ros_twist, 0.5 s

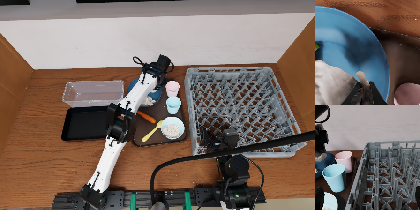R 243 -232 200, 99 9 -8, 9 -99 -7, 91. L 553 4 102, 49 5 -87, 30 -95 12, 6. Camera -13 2 849, 50 -1 -87, -3 -100 -1

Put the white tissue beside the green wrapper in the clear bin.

right_twist: {linear: {x: 0.000, y: 0.000, z: 0.000}, angular: {x: 0.00, y: 0.00, z: 0.00}}
right_gripper: {position: 0.091}
left_twist: {linear: {x: -0.007, y: 0.088, z: 0.124}, angular: {x: -0.08, y: -0.16, z: -0.06}}
left_gripper: {position: 0.000}
